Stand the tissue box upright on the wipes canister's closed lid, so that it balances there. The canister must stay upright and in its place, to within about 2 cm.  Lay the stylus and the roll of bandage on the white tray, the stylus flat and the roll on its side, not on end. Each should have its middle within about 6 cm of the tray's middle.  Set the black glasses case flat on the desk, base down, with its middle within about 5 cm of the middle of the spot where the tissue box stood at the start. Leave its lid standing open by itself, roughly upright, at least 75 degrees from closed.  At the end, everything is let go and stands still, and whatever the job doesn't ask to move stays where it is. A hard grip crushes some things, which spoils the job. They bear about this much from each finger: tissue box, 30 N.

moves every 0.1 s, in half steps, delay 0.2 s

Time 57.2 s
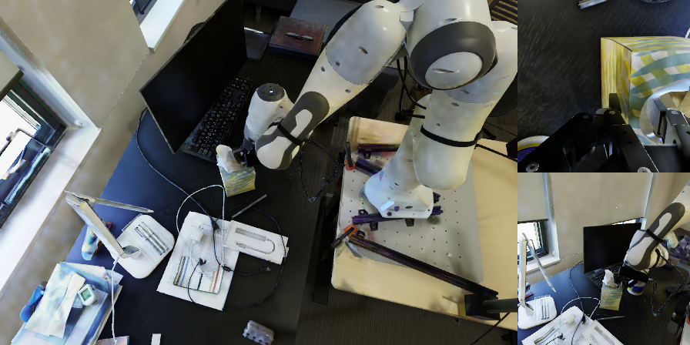C562 R495726375482598494406481472032e576575359

R498502508
R500500509
R501498507
R501500507
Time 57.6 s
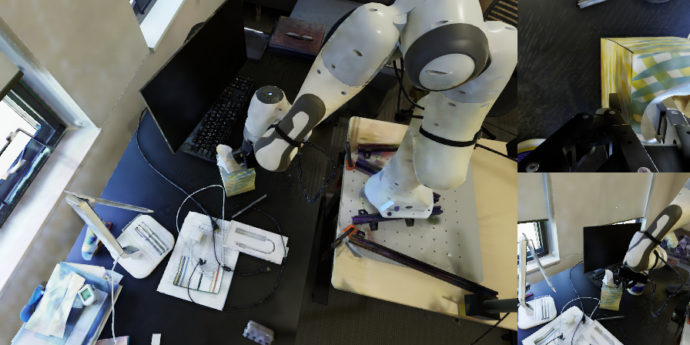C562 R495727375482598494406481472032e575576359

R501500507
R502500505
R500500504
hold
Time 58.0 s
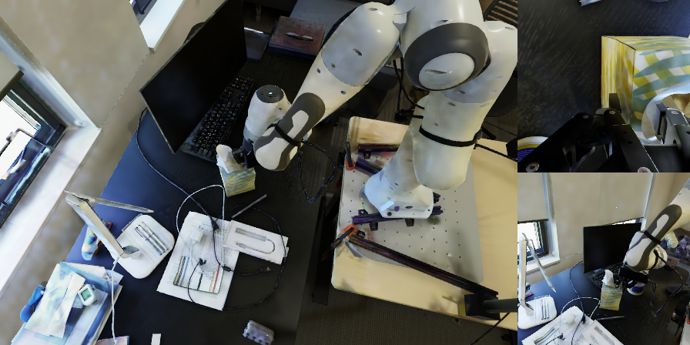C562 R495727376482598494407481470032e575576359

hold
hold
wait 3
R500500500498500499486
R500500500498500499486
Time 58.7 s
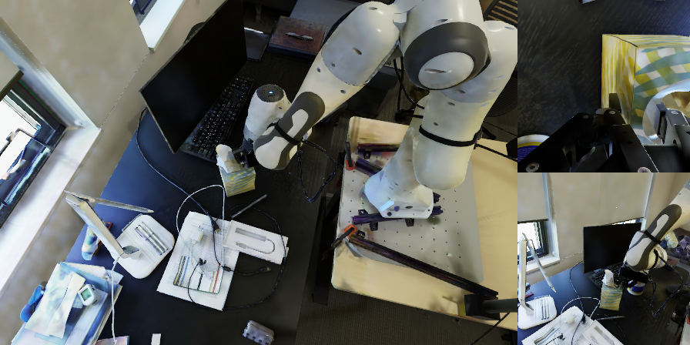C562 R495727376482598494407481469032e575576360

R501500498498500499489
hold
hold
hold
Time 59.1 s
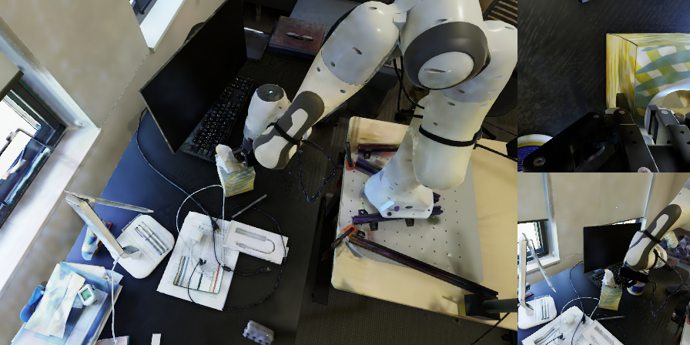C562 R495727376481598494407481469018e575576360

hold
hold
hold
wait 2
R498490499
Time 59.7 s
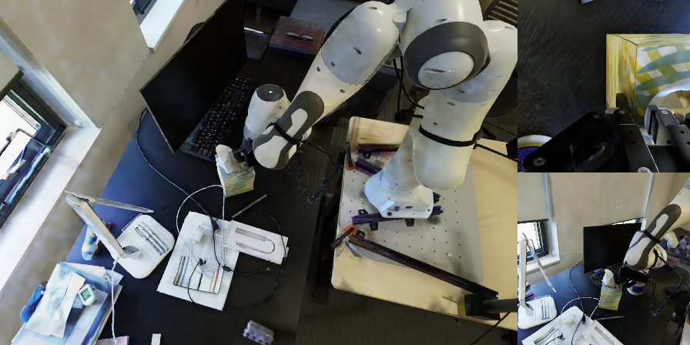C562 R495727376482598494407481469018e575576360

R495478497
R495456497
R496436500
R498422504
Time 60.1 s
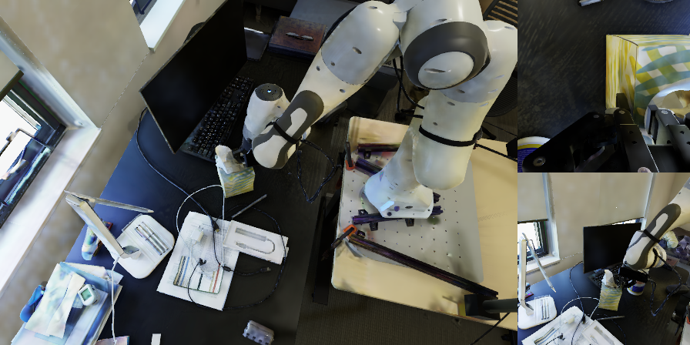C562 R494726375483598492407481469018e576575359

R502414501
R504432500
R508452497
R511472496
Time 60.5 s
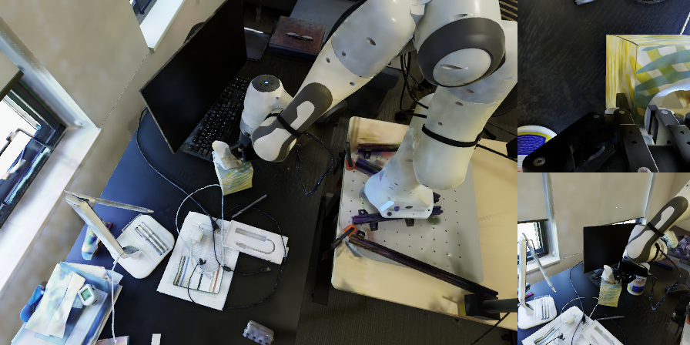C562 R493718376483598492407481468018e581573359

R512484497504504500500
R512488497504504500500
R512486499504504500500
R509486500
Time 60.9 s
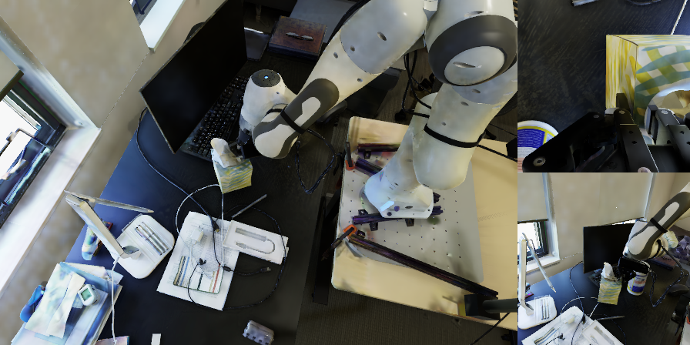C562 R493716376483598492407481468018e584572358

R507488499
R504492500
R502496501
hold
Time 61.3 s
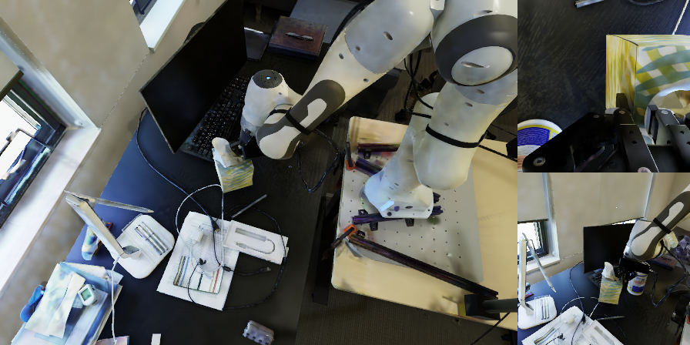C562 R494714375483598494407481469018e585571357

R496502503
R495504502
R495504502
R496504500
R496504500
R496504500
R495504502
R496504500
R496504500
R497504501
R497504501
R497502501
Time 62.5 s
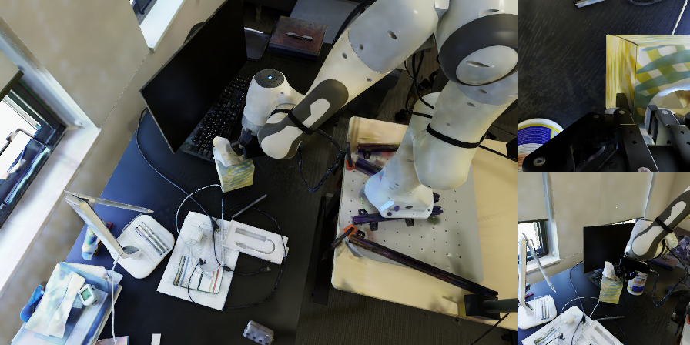C562 R494714375482598494407481469018e586571357

hold
hold
hold
hold
hold
